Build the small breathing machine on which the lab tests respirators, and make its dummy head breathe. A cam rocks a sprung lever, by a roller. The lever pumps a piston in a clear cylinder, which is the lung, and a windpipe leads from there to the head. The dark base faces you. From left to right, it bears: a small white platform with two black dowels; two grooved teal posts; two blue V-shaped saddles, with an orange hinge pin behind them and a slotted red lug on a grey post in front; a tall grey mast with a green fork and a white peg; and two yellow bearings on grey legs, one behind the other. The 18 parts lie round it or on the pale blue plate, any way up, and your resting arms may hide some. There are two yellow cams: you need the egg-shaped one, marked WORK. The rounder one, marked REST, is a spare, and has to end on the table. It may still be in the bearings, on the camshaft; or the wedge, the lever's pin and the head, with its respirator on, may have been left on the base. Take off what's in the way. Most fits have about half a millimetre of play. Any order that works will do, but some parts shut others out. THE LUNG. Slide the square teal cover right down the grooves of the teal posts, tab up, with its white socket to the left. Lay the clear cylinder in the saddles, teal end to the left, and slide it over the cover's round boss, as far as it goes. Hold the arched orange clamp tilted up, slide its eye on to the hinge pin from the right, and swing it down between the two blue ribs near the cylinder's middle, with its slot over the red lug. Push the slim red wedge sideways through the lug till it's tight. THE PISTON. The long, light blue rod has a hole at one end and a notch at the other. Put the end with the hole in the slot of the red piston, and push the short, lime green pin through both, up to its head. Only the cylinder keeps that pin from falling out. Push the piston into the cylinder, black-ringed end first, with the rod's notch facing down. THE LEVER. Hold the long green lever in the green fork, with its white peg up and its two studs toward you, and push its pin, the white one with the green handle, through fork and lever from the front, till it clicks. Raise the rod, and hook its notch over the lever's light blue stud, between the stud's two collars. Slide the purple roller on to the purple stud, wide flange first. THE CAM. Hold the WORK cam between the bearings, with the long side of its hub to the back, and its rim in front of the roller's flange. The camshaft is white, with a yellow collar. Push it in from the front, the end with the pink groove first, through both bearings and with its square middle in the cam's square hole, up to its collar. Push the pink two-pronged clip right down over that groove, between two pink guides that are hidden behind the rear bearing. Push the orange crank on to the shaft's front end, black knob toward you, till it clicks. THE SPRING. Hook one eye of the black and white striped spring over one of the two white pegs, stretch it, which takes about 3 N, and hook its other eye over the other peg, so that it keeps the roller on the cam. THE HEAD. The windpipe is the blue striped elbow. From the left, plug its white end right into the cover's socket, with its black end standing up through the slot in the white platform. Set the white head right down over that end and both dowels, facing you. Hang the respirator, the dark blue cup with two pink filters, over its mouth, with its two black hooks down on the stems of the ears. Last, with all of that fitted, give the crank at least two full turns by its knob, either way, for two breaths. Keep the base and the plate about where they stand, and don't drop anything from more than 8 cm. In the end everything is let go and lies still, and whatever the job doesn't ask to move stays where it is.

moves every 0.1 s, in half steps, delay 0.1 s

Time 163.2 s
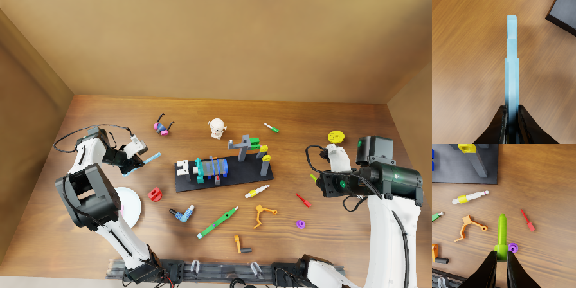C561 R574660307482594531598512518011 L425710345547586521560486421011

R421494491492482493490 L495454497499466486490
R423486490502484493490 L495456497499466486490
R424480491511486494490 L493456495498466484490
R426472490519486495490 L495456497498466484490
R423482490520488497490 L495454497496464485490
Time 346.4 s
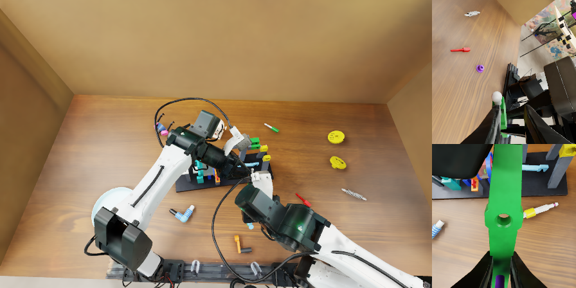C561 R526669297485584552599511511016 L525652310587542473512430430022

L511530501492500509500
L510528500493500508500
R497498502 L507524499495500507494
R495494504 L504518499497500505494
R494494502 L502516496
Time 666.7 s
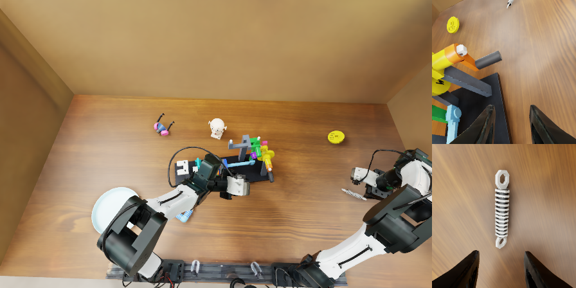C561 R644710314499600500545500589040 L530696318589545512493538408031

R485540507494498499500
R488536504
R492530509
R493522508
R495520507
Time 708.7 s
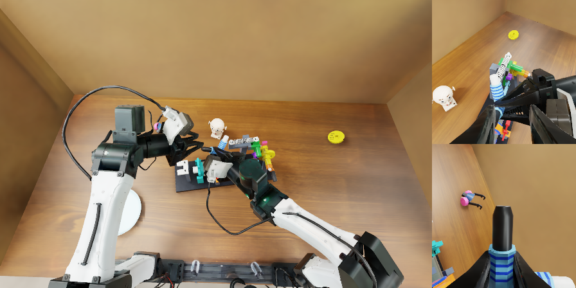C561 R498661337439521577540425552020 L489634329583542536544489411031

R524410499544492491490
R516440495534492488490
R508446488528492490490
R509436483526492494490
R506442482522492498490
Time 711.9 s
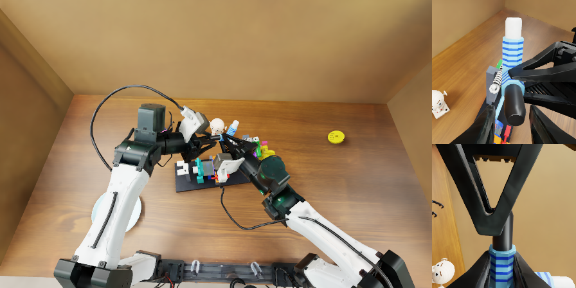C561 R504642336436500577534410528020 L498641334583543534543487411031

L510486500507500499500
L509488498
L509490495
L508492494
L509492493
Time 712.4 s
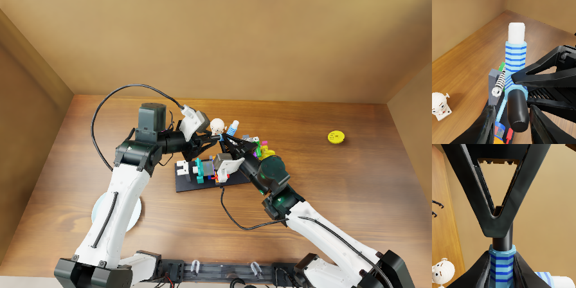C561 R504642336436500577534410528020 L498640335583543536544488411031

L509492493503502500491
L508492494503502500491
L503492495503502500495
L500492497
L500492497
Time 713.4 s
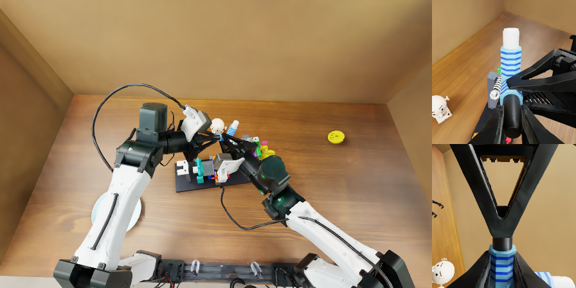C561 R504642336436500577534410528020 L499639334583542536543489411016

L500500500500500500492
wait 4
R500500500500500500514
R500500500500500500513
R500500500500500500509
hold
hold
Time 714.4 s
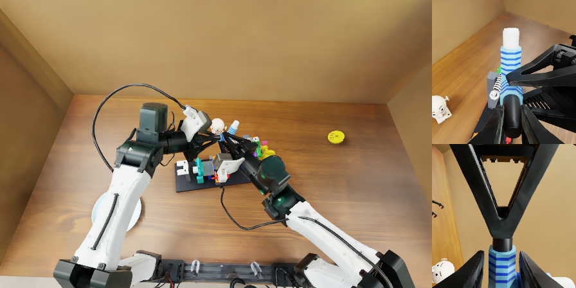C561 R504642336436500577534410528032 L499639334583542535543490410016

hold
R508522488496500498500
R518546478491500495500
R524548469491500495500
R525550467489500493500
R524518469496500498500
R525492470501500502500
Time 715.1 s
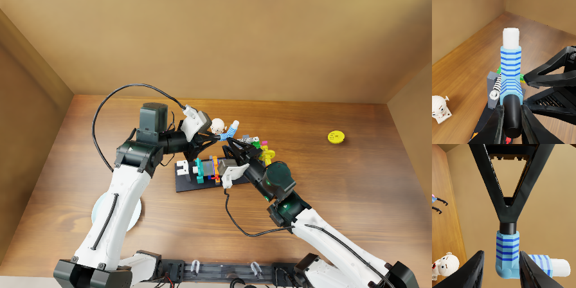C561 R507643332437501577534410529032 L499639334583542535543490410016

R517498479 L480500503504494505490
R508518488 L459500507509486508490
R500538497492498496500 L443506512512478516490
R497542500491498495500 L431518519512472521490
R497540500492498496500 L423532522510468525490
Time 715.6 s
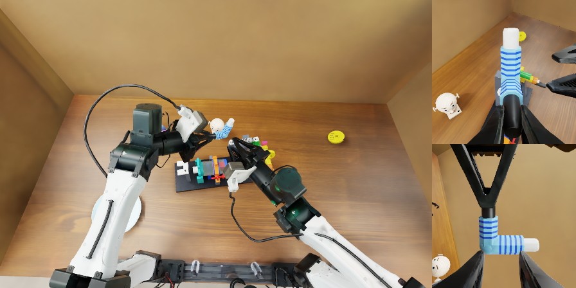C561 R510637329437496578537410525032 L494636334579543545550498414016

R496540498492498496500 L416540526508466529490
R475546504490496490500 L409544521507466535490
R453546509489496486500 L406542516505466539490
R445564511488496479500 L412548508502472542490
R443560505491494476500 L417552505500476541490
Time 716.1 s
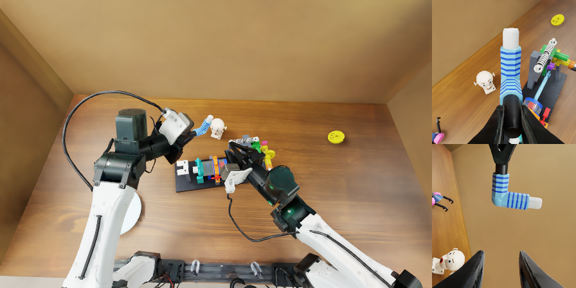C561 R506650329435509576529411535032 L479639336559553561566513426016

R457538504497498480500 L431548503499482537490
R458538502498498478500 L439550510495490535490
R457544501499496476500 L443558515490496533490
R456550499497496474500 L445556521489500532490
R456556496496496472500 L444560529488504533490
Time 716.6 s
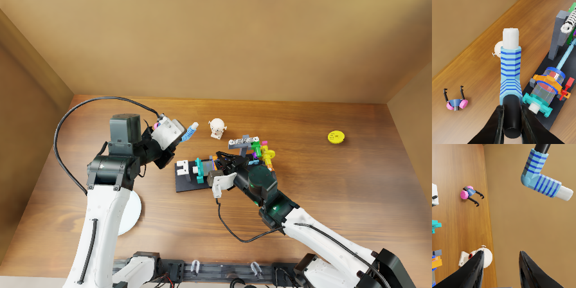C561 R499662329435524572515411543032 L470646336545564562566522429016

R455554495498494471500 L441560529488508533490
R458550495500494474500 L444560526489510532490
R461550493502494473500 L440564530489514532490
R463554489500494472500 L435564534490514529490
R463552489500492472500 L432564536490514529490
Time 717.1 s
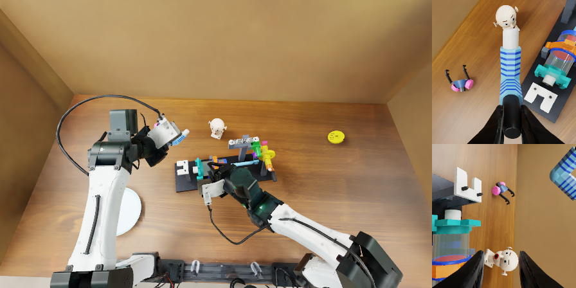C561 R493680326438543566494414550032 L459657340535578553558527423016

R466552486500492472500 L432568533488516527490
R468552485503490472500 L432570531488516527490
R468550485502490473500 L433568528487516526490
R478546485503492475500 L435576521484516525490
R486538483504492476500 L437580520483516526490
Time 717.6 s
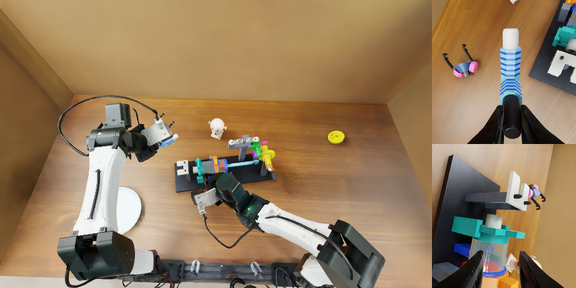C561 R489692322442556560477419554032 L449668345527585544548528417016

R492528483504492479500 L443576515481516525490
R491536482503492478500 L464582506476520527490
R488542482503490478500 L483586498471524528490
R484532487504492482500 L502588480466526527490
R488516494504494489500 L520588467463526524490
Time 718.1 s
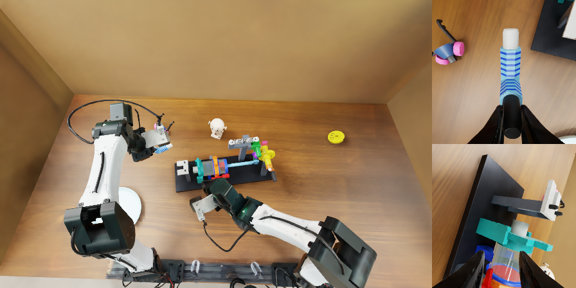C561 R489701317447564556464424554032 L442684346517595526533520408016

R489502499505496493500 L518566471472520520490
R489498499506498495500 L522562457471516518490
R489498499505498496500 L530568441464514519490
R489498499505498496500 L531570440464512516490
R490498500 L532562441467510516490
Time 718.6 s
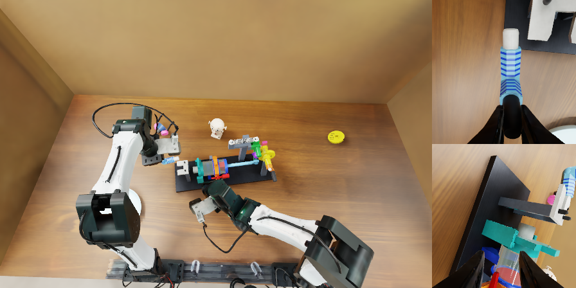C561 R489702317448565556462424553032 L449690341510599512520510403016

R492496503 L528552445470508516490
R495494504 L521544453473506514490
R497496502 L519542462476504511490
L517542466479502512490
L512540470482500509490
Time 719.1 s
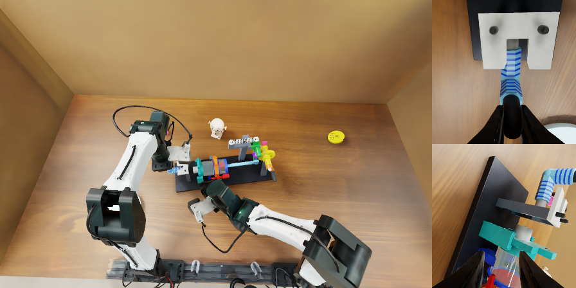C561 R488701317448564557461424551032 L455694335503600502513501401016

L508532481488498507490
L500526487491498505490
L501522492492498503490
L503520495494498502490
L504516499497498502490
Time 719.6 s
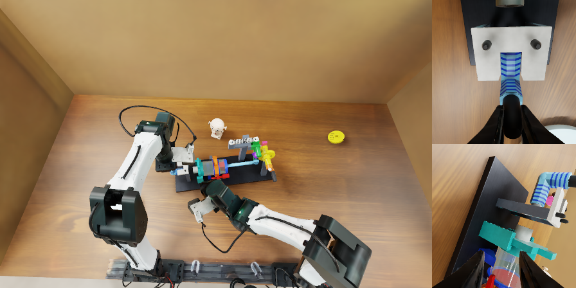C561 R488701317449564557461424551032 L458694334502600501512501401016

L505514503
L504512502
L501512502
L501514502
L500516500
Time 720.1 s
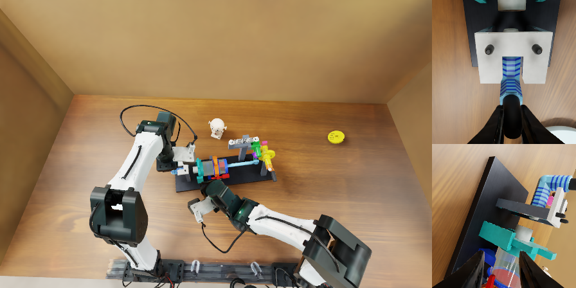C561 R488701317449564557461424551032 L458694335502600502513501401016

L500516500
L499514498
L499510498
L500504500
hold
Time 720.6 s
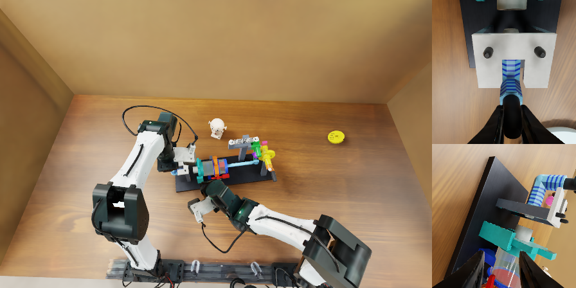C561 R488701317449564557461424551032 L458696335501600500513500401016

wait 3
L504492505504500499490
L509484511
L513482510506500498490
L514484512
L509498498
L505504493497500500490
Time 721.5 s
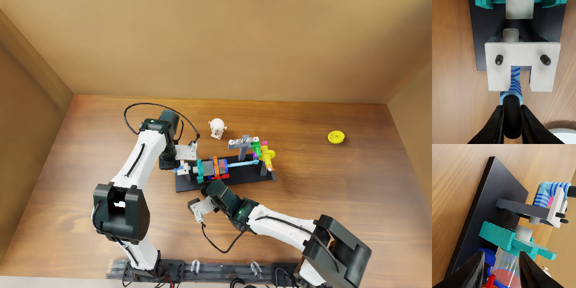C561 R488701317449564557461424551032 L460694337501600502513502401016

L504510486
L505514483494500499490
L504516482492500499490
L502516480492500499490
L504514482493500498490
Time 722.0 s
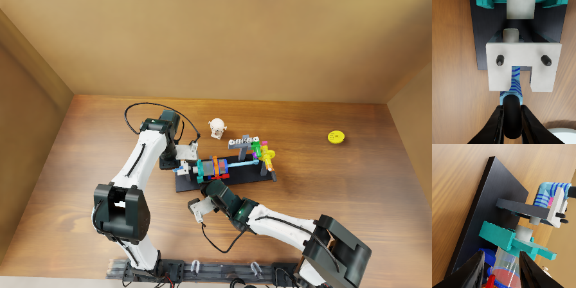C561 R488701317449564557461424551032 L460694337500600503513503401016

L505514483493500498490
L504514482493500498490
L504514482493500498490
L503512485493500498490
L504506492
L505502496
L503502498
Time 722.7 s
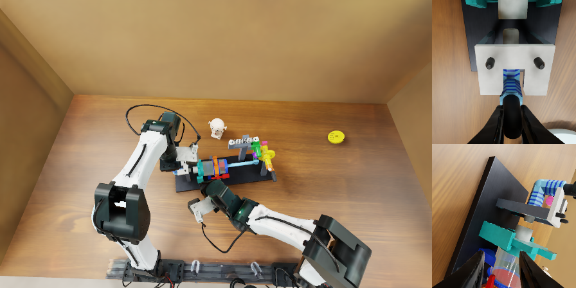C561 R488701317449564557461424551032 L460695335500600500513500401016

hold
hold
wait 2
L502500503503500500490
L506498508
L507496509504498499490
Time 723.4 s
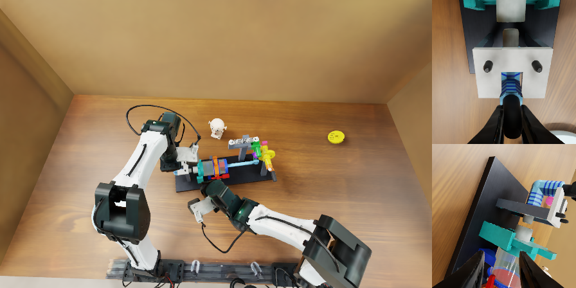C561 R488701317449564557461424551032 L461696335501600499513499401016

L508496507
L508498504503502500490
L505498503
L505498503
L504498505
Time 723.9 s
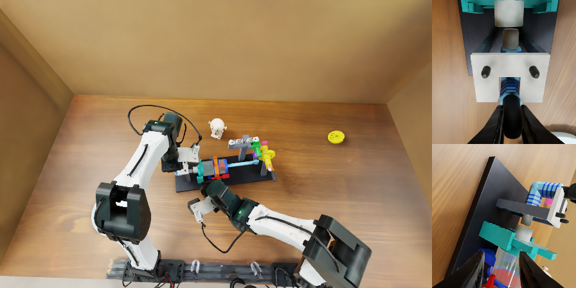C561 R488701317449564557461424551032 L462696335501600499514499401016

L502498503
L501498504
L501498504
L501498504
L501498504
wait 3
L500498503
L502498503
L505498503
L507498505
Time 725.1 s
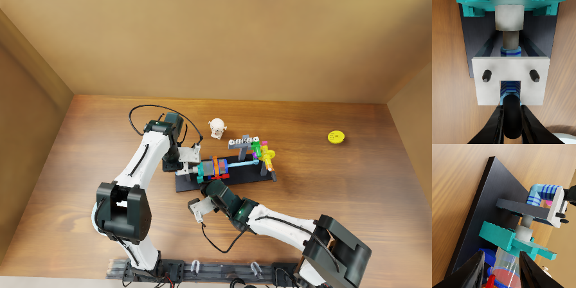C561 R488701317449564557461424551032 L463696335501600500513500401016

L505498506
L505498506
L505498506
L505498506
L505498506
L505498506
L504498505
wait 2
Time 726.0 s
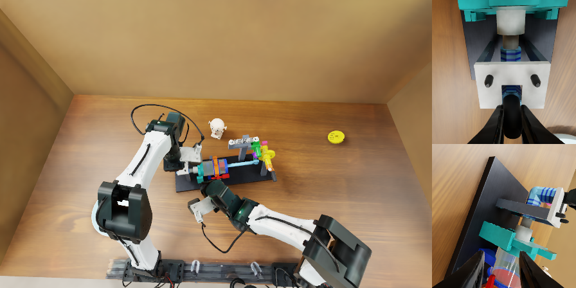C561 R488701317449564557461424552032 L464696335501600500512500401016

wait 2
L505494506502496499490
L510488513506496498490
L514484517508496497490
L517480522510498497490
L519480521510500497490
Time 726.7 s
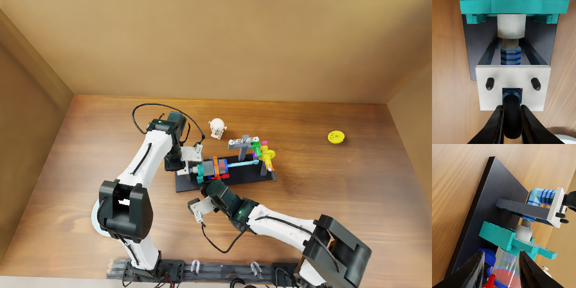C561 R488701317449564557461424552032 L464696336501600500514499401016

L519482521510500497490
L516482520510500497490
L516482520510500497490
L517490509508502494490
L520498499504504492490
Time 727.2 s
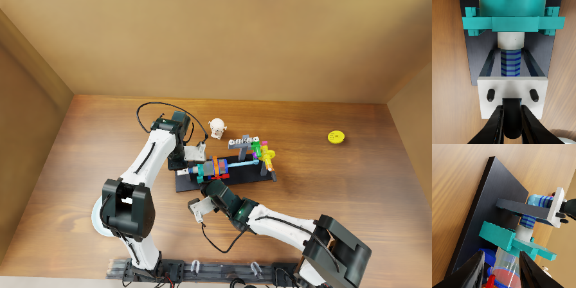C561 R488701317449564557461424552032 L467696336501600499514499401016

L519498498504504492490
L524498499503506490490
L529498498503506488490
L529496498504506489490
L529496498504506489490
L522498498503504490490
L515500496502504493490
L509500495501502494490
L503500495502502496490
L498502494500502497490
L495502494500500500490
L495502494
L495502494
L495502494
L495502494
L495502494
L496502495
L496500495
L498500494
L498500494
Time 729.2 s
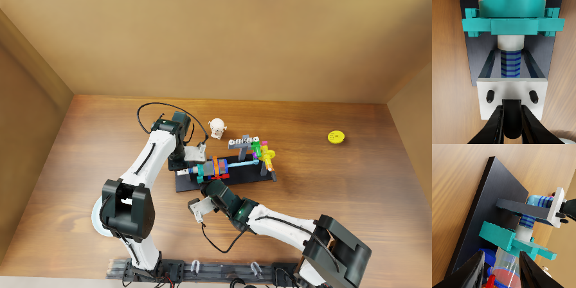C561 R488701317449564557461424552032 L467696336500600500514500401016

L499500496
L499500496
hold
L499500498500502500516
L499500498500502500516
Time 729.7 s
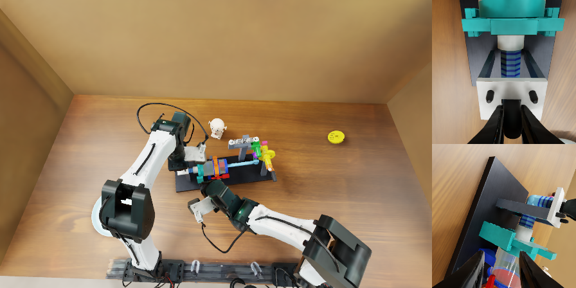C561 R488701317449564557461424552032 L467696336500600500514500401018

L500500500500502500512
L501496504
L501494504
L501494504
L502454512510500497500
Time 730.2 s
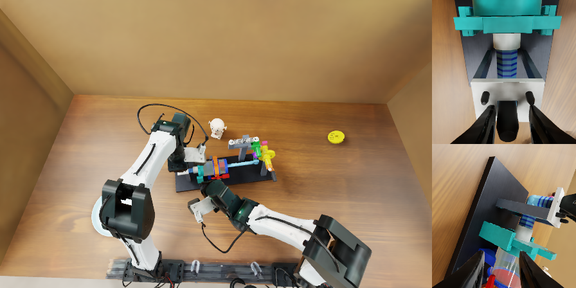C561 R488701317449564557461424552032 L467697335500600499513499401030

L503412520519500495500
L513406533519492495500
L523422545516486495500
L530454558514472492540
L540476570515462490540
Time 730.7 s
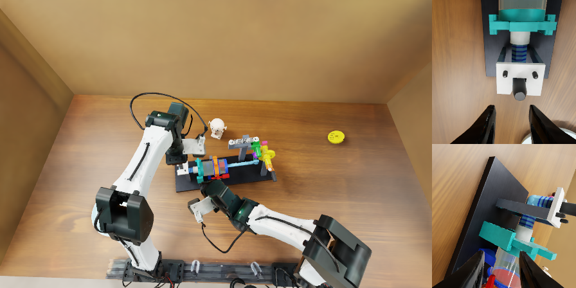C561 R488701317449564557461424552032 L468683339502600508516507402040

L547496572513456487540
L550502573514454486526
L549506571513452484515
L549508568512452483500
L549510565511452481500
